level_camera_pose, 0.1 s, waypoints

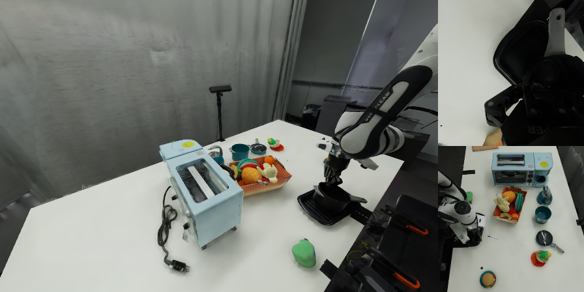R 480 520 491, -2 100 -9, -27 -10 -96, 4. Camera 587, -1 51 86, 100 2 0
R620630373498600491473490404004

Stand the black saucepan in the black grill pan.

R620629373497600492473492404000
